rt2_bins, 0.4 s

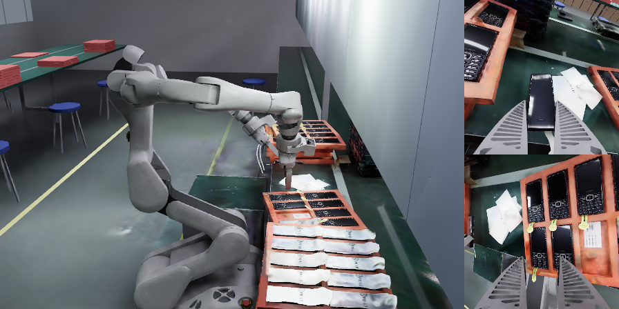R 309 -164 130, 8 43 -90, -4 -90 -43, 63. L 351 197 80, 66 -21 -72, -6 -97 24, 53. Base. Camera 11 -1741 815, 5 94 -34, 100 -5 0

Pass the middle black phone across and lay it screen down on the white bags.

0 134 120 108 87 133 137 117 130 133 102 174 119 134 156 128 128 128
